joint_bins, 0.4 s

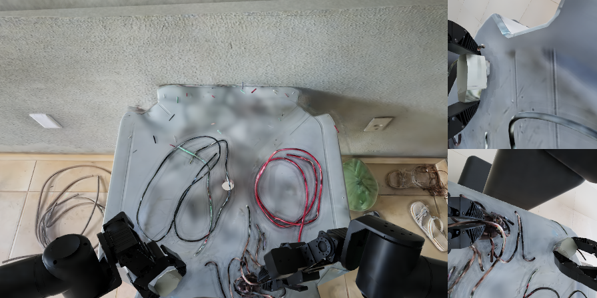R joints -36 -70 67 -150 -20 49 52, 158 -94 64, -29 49 -82, 94 29 -16, 6. L joints -33 72 -70 -142 168 -14 72, 153 140 23, -33 -30 -89, 65 -76 2, 66. Camera 156 17 848, 40 -1 -91, 0 -100 1

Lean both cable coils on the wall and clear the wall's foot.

128 128 128 128 128 128 128 0 128 128 128 128 128 128 128 87
